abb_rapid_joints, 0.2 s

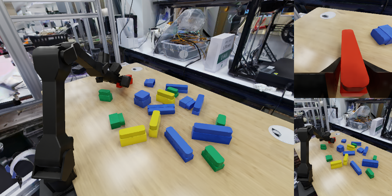R joints 52 121 78 4 19 16, 387 404 45, 71 38 -60, 46 -89 -2, 32. Camera 110 -314 414, 44 71 -55, 84 -55 -4
MoveAbsJ [52.0,121.4,78.5,3.7,18.9,16.4], vmax, fine, tool0;
g_MoveTo 32.5;

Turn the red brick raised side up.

MoveAbsJ [52.5,122.4,74.6,8.1,19.4,16.6], vmax, fine, tool0;
g_MoveTo 26.5;
